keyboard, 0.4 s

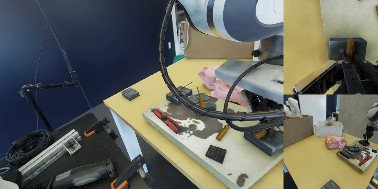R 233 290 236, 0 100 -1, -33 1 95, 14. Camera 377, -11 49 86, 97 22 0

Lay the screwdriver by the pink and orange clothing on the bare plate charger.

> x13
